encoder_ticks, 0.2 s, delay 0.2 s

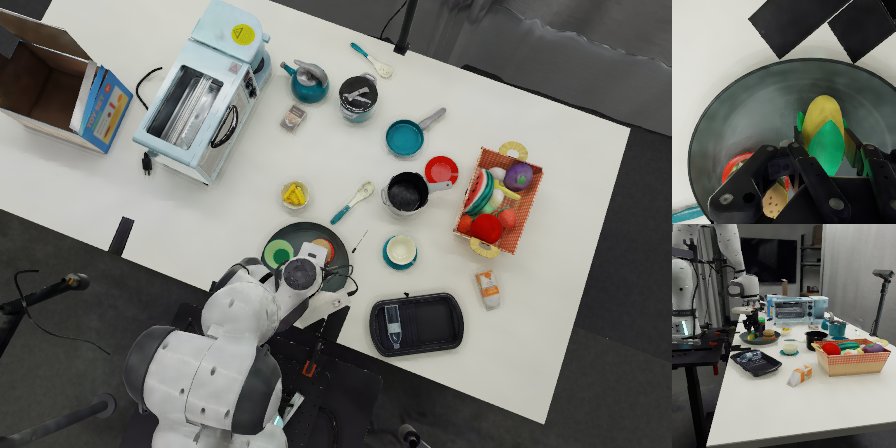R joints 13 14 -11 -160 25 174 -70, 357 -26 43, -1 0 -100, -74 67 0, 42. Camera 315 -120 1395, 16 6 -98, 34 -94 0
2197,2213,1926,229,2336,4033,1255,42

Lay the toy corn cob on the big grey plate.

2152,2250,1978,243,2368,4060,1229,2
